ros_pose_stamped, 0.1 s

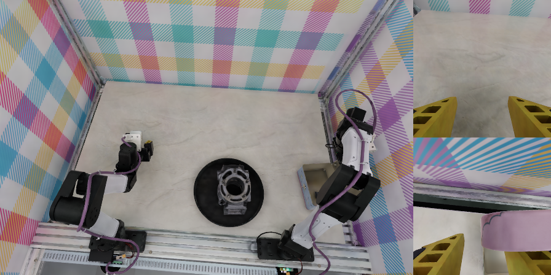R 335 -529 134, 3 -42 -91, -99 -11 1, 40. L 379 278 66, 88 2 -48, 4 -100 4, 54. Camera -90 -10 1000, 48 1 -88, 5 -100 1
right_pose: {position: {x: 0.3353, y: -0.5295, z: 0.1344}, orientation: {x: 0.729, y: -0.650, z: 0.156, w: 0.149}}
right_gripper: {position: 0.0397}
left_pose: {position: {x: 0.3791, y: 0.2782, z: 0.0661}, orientation: {x: 0.860, y: 0.028, z: 0.509, w: 0.005}}
left_gripper: {position: 0.0540}

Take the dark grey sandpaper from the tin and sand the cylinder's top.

right_pose: {position: {x: 0.3357, y: -0.5262, z: 0.1380}, orientation: {x: 0.729, y: -0.649, z: 0.157, w: 0.149}}
right_gripper: {position: 0.0443}
left_pose: {position: {x: 0.3783, y: 0.2495, z: 0.0451}, orientation: {x: 0.896, y: 0.028, z: 0.439, w: 0.065}}
left_gripper: {position: 0.0240}
